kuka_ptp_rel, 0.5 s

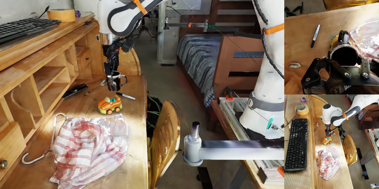R joints -24 29 12 -98 -6 127 -4, 650 -162 171, 0 0 -100, 12 99 0, 72. Camera 469 652 532, 4 -87 -48, -100 -5 0

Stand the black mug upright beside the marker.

PTP_REL {A1 -2.92, A2 6.94, A3 -0.60, A4 10.16, A5 -0.17, A6 -3.43, A7 -7.61}
GRIP(32.1)
